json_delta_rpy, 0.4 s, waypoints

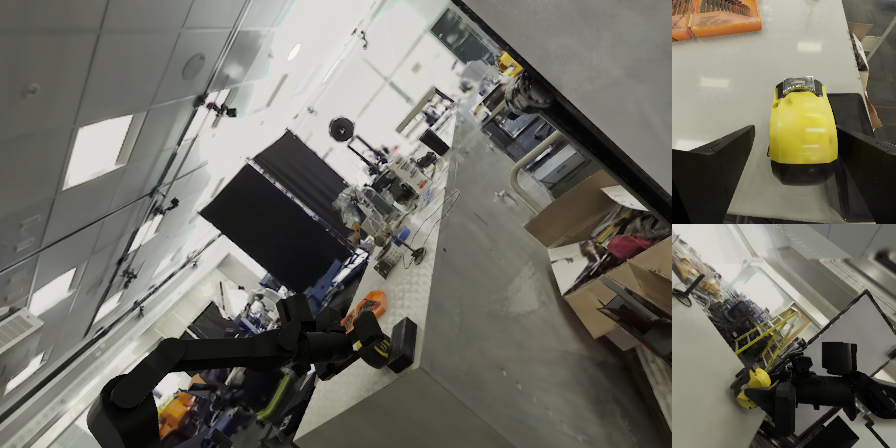R 450 224 55, 61 34 -72, 49 -87 0, 70. Camera 152 -529 342, 54 84 -7, 52 -40 -76

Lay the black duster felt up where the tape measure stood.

{"arm": {"position": {"x": -25.3, "y": -24.7, "z": 45.0}, "rotation": {"roll": 11.8, "pitch": 6.5, "yaw": -11.6}}}
